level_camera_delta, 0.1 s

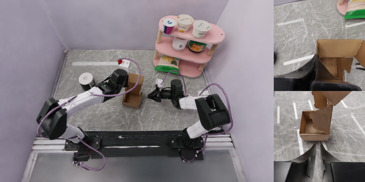R 100 847 465, -93 26 24, 25 1 97, 13. L -52 746 529, 23 44 87, 97 -1 -25, 1. Camera 949, 2 86 51, 100 -3 0

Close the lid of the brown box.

R500500500500500500499 L498502483505500500499
